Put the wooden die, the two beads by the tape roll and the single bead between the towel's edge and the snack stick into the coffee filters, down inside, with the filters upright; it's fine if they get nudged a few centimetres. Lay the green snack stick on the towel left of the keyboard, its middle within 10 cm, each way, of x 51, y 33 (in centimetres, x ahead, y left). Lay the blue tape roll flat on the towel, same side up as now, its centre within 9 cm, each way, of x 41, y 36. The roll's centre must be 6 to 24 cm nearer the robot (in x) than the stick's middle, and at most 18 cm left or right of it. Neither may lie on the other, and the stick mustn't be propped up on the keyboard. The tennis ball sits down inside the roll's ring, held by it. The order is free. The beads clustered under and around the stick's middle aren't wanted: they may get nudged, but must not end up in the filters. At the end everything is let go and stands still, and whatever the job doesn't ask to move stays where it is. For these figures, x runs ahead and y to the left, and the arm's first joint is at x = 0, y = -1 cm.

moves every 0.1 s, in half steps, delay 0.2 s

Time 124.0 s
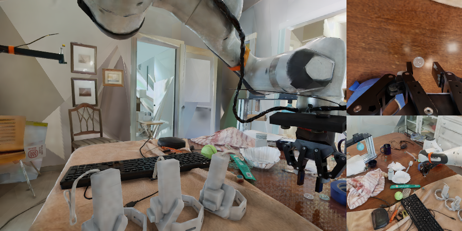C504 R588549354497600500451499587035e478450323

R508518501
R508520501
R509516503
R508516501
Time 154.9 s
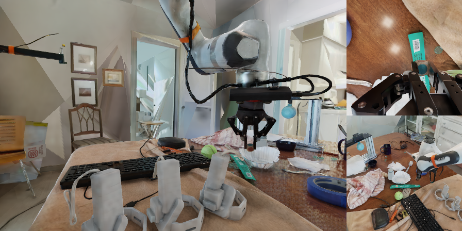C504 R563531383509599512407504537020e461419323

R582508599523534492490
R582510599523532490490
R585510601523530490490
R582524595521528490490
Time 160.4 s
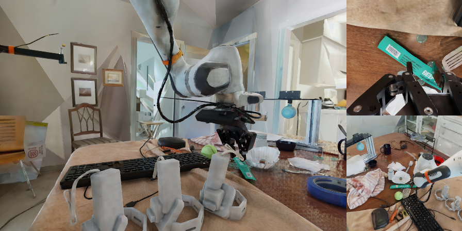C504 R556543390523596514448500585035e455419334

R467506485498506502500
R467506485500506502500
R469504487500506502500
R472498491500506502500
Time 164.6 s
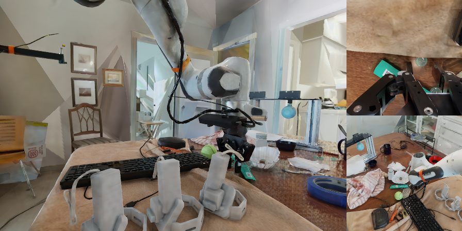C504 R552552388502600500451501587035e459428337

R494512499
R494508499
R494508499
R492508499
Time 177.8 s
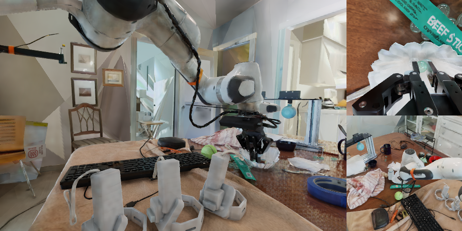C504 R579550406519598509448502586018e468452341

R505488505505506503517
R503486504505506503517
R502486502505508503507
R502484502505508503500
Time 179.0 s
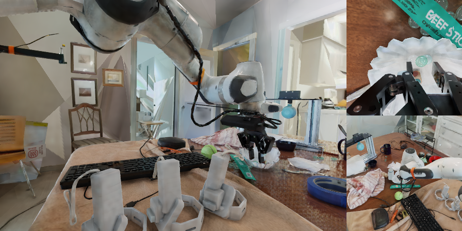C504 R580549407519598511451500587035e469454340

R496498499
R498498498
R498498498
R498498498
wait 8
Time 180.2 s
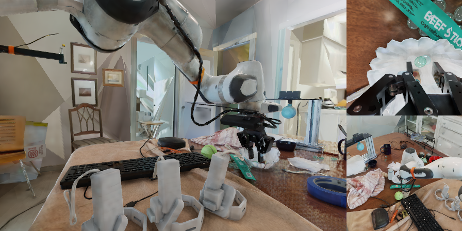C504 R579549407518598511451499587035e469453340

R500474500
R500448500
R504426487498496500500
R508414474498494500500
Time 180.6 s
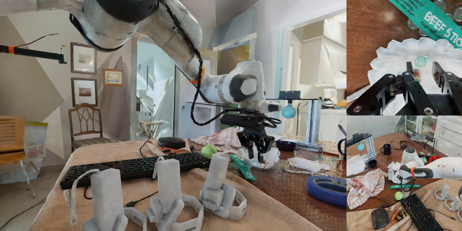C504 R580548407518598511452499587035e469452340

R517428448496490503500
R526446426496488503500
R533474409496486503505
R536494402496484503505
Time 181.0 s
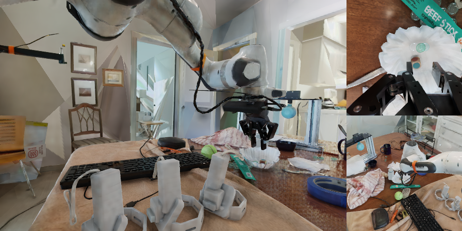C504 R581536404518598511450499586035e468446338

R534506407497482505500
R533512413499482504500
R534512419499482504500
R535510421501482504500
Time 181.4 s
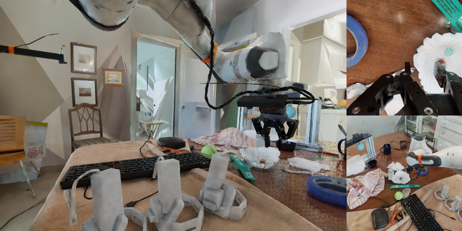C504 R587534387515598509444501583040e471443332

R534514427501484504507
R534516437503486504507
R532518452502488502505
R530518464502490500500
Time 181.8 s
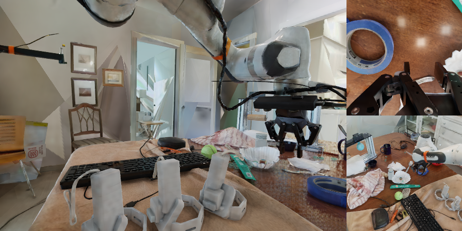C504 R591535375513599509439501579044e474443327

R530518474502490500500
R527520483502492500500
R525516492502494500500
R525518494
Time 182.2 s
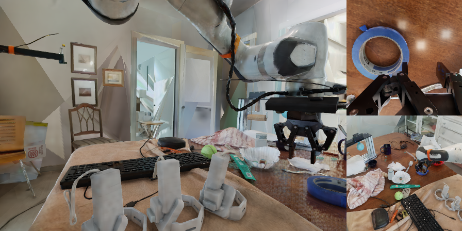C504 R593537367510599509436500577047e475443324

R526518495
R527520493
R527520491
R529520491
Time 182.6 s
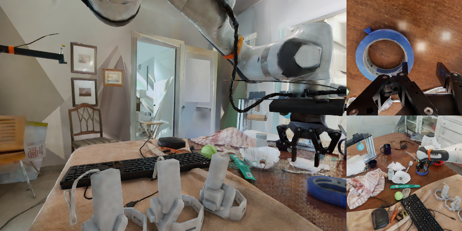C504 R593538366510599509435500576047e476445323

R527518493
R524514500
R523512502
R521510504
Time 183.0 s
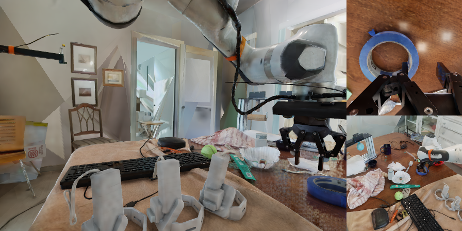C504 R594539364510599509435500576047e477446322

R521508504
R519510505
R521506504
R519498505
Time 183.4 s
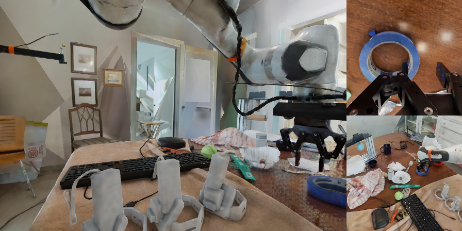C504 R594540364509599509435499576047e477447322

R517490507
R511486506
R505488505
R500492502
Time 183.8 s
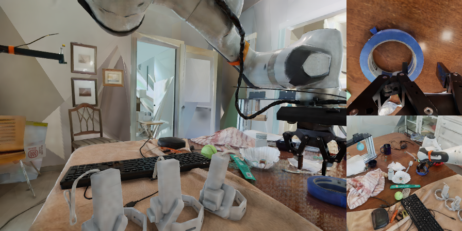C504 R597542364510599510434499575047e478450322

hold
R496502499
R496502499
R496502499
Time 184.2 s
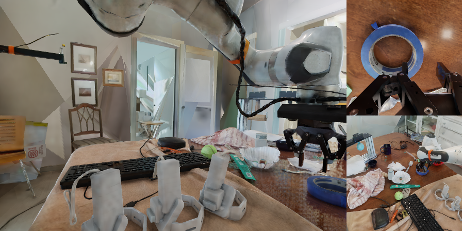C504 R597540365511599510434499575047e478450322

R496502499
R496502499
R496502499
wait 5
R500496500
R500496500
R507512503502500498500
R513526504503500495500
R517532505503500495500
R517540505503500493500
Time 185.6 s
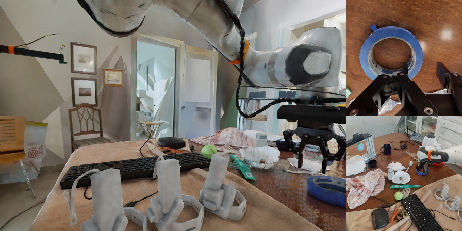C504 R597541364510599510434499575047e478451322

R517542505503500493500
R515540505503500495500
R515534505
R515528505
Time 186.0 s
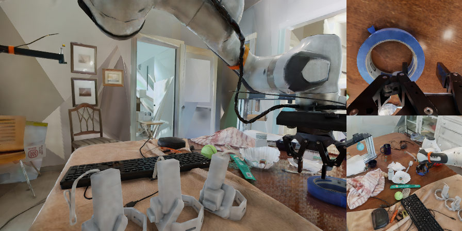C504 R597545364511599510435499576047e479452322

R517526505503498493500
R517526505503498493500
R515526503503498495500
R513522504
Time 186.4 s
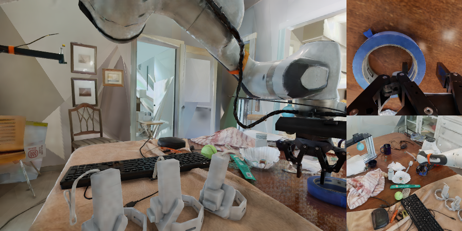C504 R597549365511599511434499576047e479454322

R515516503
R517510503503500495500
R517508505503500495500
R517508503503500495460
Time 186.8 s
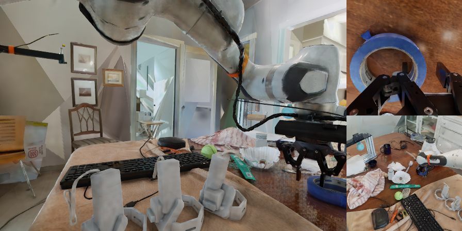C504 R596550364511599510434499575047e479455322

R517508503503500495460
R515508503503500495460
R513508502504500497468
R509504503502500498479
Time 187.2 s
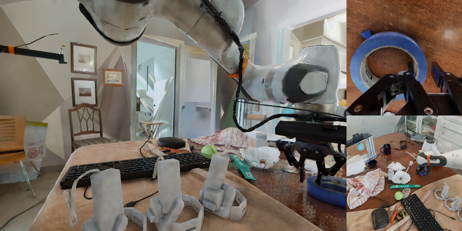C504 R597551365512599511434500576027e479455322

R504506501500498498480
R502506502500498500480
R500506502500498500480
R500504500
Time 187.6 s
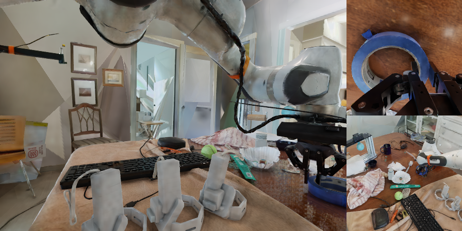C504 R599551365513598512434500575020e479456322

R498504500
R498504498
R496504499
R496504499
R496504499
R496504499
R496504499
R496504499
R496504499
R496504499
R496504499
R491480497
R485454497
R473428499
R463400498500498500490
R443388500498496502490
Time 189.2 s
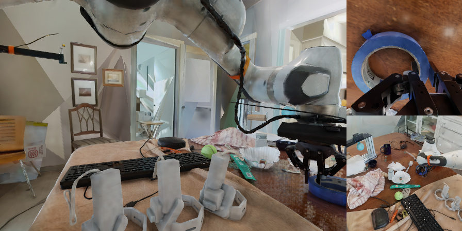C504 R599550365514598512434500575020e479455322

R423386501
R402404507496494503490
R386422508496494503490
R374444510496492503490
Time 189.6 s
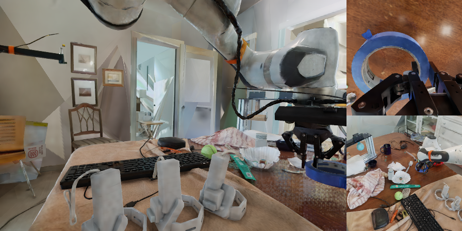C504 R596539367514598513432500574020e476445322

R366460509496492503490
R365468505496492503490
R365472504496492501490
R365472504496492501490
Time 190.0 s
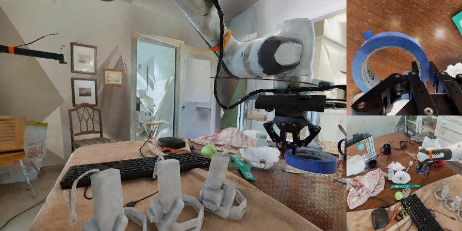C504 R584534372513598514429499571020e470431323

R367470503496492501490
R369470503496492501490
R370468502496490499490
R372470500496490499490
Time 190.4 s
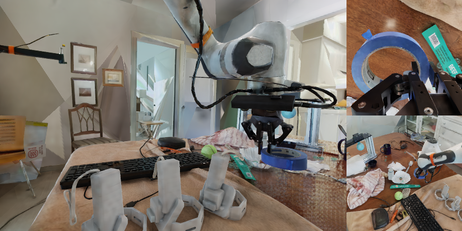C504 R569534377511598515426498568020e463421324

R372470500496490499490
R372470500496490499490
R374470500495490497490
R376472499495490497490
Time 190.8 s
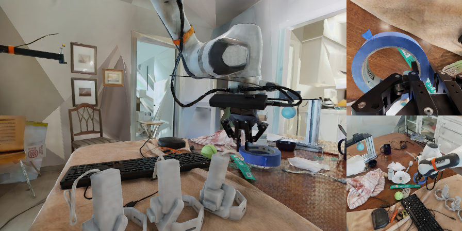C504 R552534382510598516423497563020e455413324

R376472499495490497490
R378472499495492497490
R378472499497492496490
R378472499497494496490
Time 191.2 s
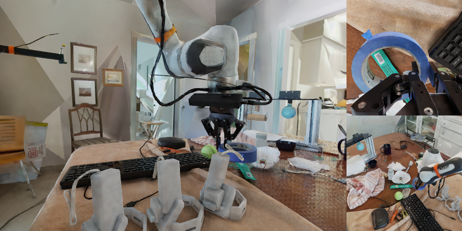C504 R540534386509598516419498558020e449408323

R380474499498494498490
R380474499498494498490
R382474500497494496490
R382474500497494496490
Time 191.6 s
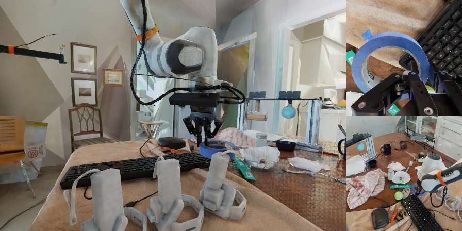C504 R525533390508598517415498553020e443403322

R382476500497494496490
R382476500497494496490
R386476498497494496490
R386476498497494496490
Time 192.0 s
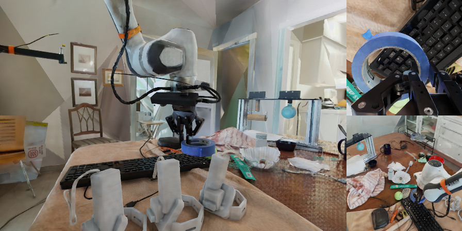C504 R510533395507598517412498548020e437400322

R386476498497494496490
R388478497497494496490
R388478497497494496490
R390478497497494496490
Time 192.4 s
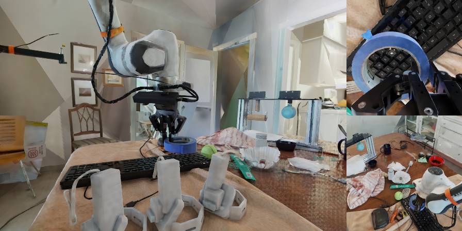C504 R496533399506598517410498543020e431397321

R392480499499494496490
R392480499499494496490
R394480496499494496490
R394480496499496496490
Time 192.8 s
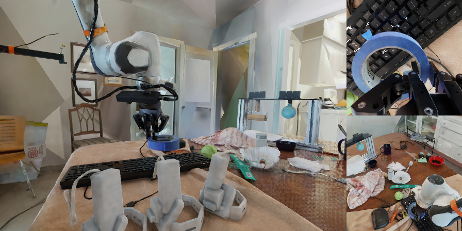C504 R481532404504598517407498538020e426395320

R396480496499496496490
R396482496499496494490
R398482496499494494490
R398482496499494494490
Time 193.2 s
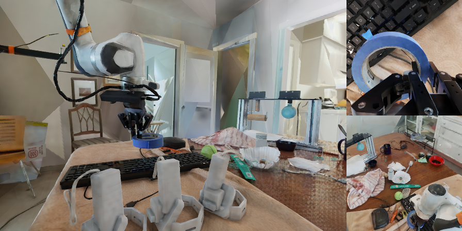C504 R466532408503598518406497533020e422394320

R400482497499496496490
R402482497499496496490
R404484497499496496490
R404484497499496494490
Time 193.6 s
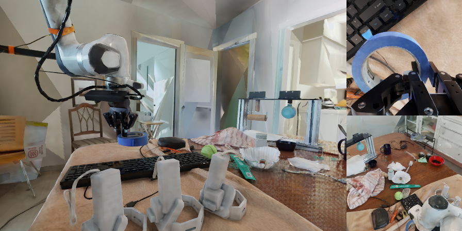C504 R452532413503598518404498528020e418393320

R406484496499496494490
R406486496
R406488496499498496490
R410490498499498496490
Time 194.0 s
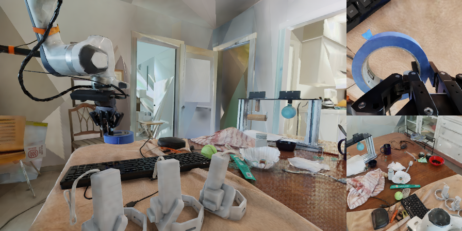C504 R437532417502598518403498523020e415393321

R414502497499498496490
R416514498499498494490
R431538498499498496490
R445552498
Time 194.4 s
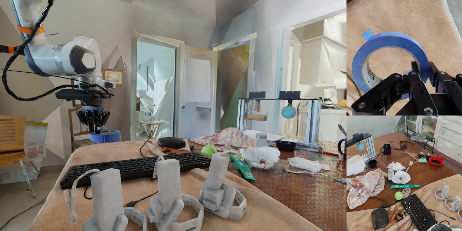C504 R423532420501598518402498520020e413393323

R465550496500500498490
R483550495
R495544495
R501536492499504496490
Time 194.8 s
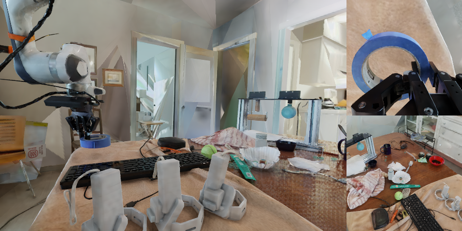C504 R413538422501598518401498517020e413396328

R501530492499504496490
R498522490501504496490
R498516490501504496490
R500514488
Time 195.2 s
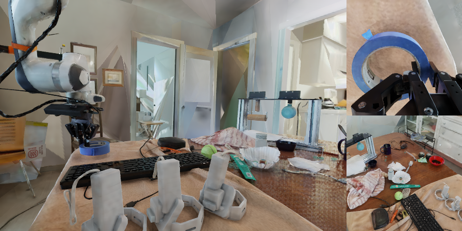C504 R413545422501598517401498517020e414399334

R500512488
R502506489
R502504489
R502502487
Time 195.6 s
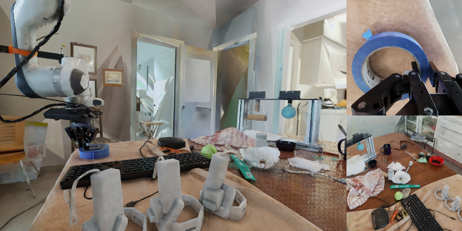C504 R412548422501598518401498517020e414400336

R502502487499504496520
R502502486499504496520
R502502486499502496520
R502500486499502496511
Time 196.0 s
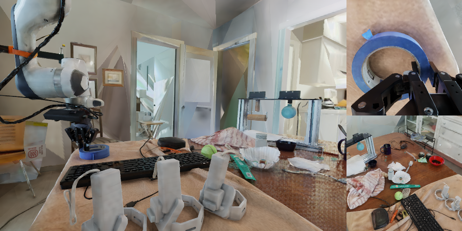C504 R412549423501598518402498517025e414401337

R502498486
R502496486
R502496486
R500494486
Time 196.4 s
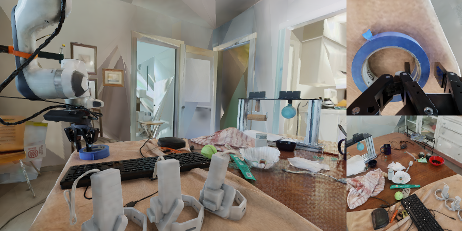C504 R412550423502598518401499517040e414401338

R500494488
R500492490
R501492492
R501492494
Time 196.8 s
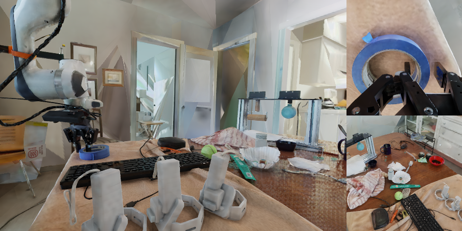C504 R412550422503598517402500518040e413401338

R501494496
hold
hold
hold
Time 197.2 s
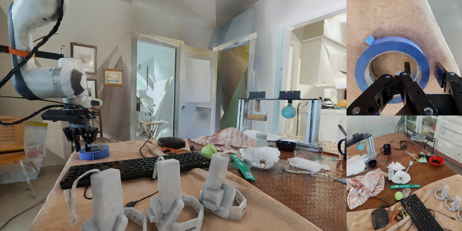C504 R412549421503598518402500518040e413400336

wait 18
R501500504
hold
hold
hold
hold
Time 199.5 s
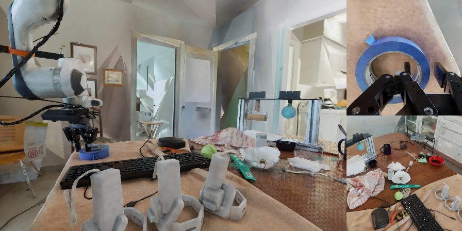C504 R412549421503598518402500518040e413400336

hold
R500474500
R502448500
R519428493
R538412483
R562424473
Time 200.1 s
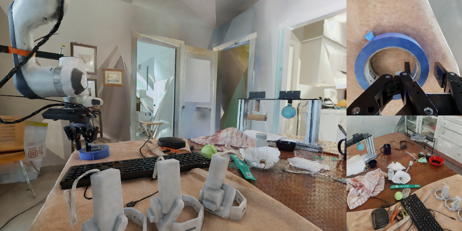C504 R413546422503598518402499518040e414399334

R579442462496500499500
R585462455494500501500
R585478453494498501500
R583486455494498501500
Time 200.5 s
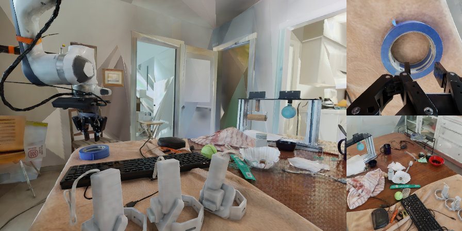C504 R422537422503598518402500519040e415396328

R582492457494498501500
R582492459494498501500
R583492461494498501500
R583490465494498501500
